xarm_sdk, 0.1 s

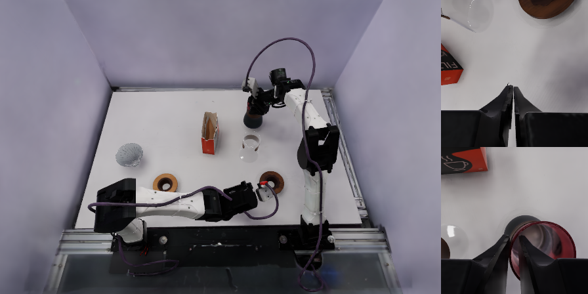R 501 -124 146, 27 69 -68, 96 -28 9, 9. L 157 -60 110, 64 -46 -62, -77 -41 -49, 0. Camera -164 13 953, 51 -1 -86, -1 -100 0
right.set_servo_cartesian([501.4, -124.1, 146.1, 172.0, -46.9, 79.5])
right.set_gripper_position(94)
left.set_servo_cartesian([157.0, -59.6, 110.2, -141.7, -38.0, -87.8])
left.set_gripper_position(0)

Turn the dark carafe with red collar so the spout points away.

right.set_servo_cartesian([491.2, -116.6, 148.5, 174.0, -49.2, 80.4])
right.set_gripper_position(0)
left.set_servo_cartesian([159.3, -49.3, 103.0, -139.8, -36.5, -87.0])
